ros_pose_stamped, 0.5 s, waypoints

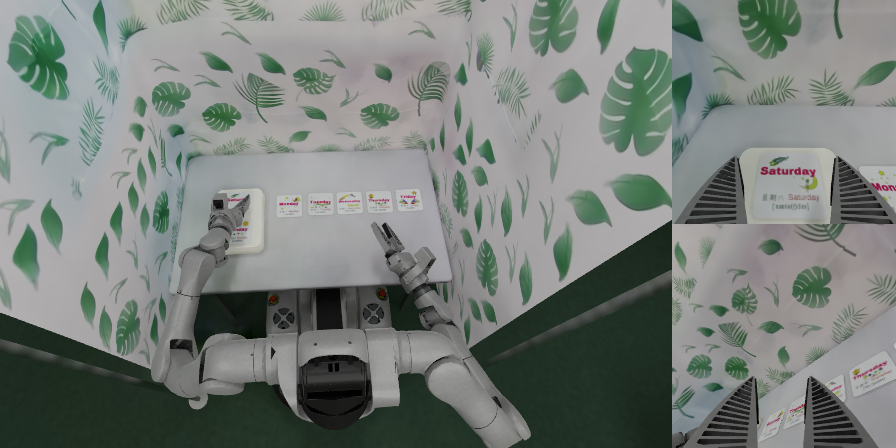R 462 -182 166, 91 42 0, 30 -65 -70, 56. L 625 328 121, 84 1 -54, 1 -100 0, 102. Camera -145 5 1351, 47 -3 -88, -5 -100 1
right_pose: {position: {x: 0.4616, y: -0.1820, z: 0.1657}, orientation: {x: -0.695, y: 0.122, z: -0.583, w: 0.402}}
right_gripper: {position: 0.0563}
left_pose: {position: {x: 0.6245, y: 0.3282, z: 0.1214}, orientation: {x: -0.877, y: -0.006, z: -0.480, w: 0.004}}
left_gripper: {position: 0.1018}

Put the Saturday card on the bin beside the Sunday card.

right_pose: {position: {x: 0.4616, y: -0.1817, z: 0.1658}, orientation: {x: -0.695, y: 0.123, z: -0.583, w: 0.402}}
right_gripper: {position: 0.0573}
left_pose: {position: {x: 0.4787, y: 0.3374, z: 0.1497}, orientation: {x: -0.859, y: 0.000, z: -0.512, w: 0.002}}
left_gripper: {position: 0.1100}
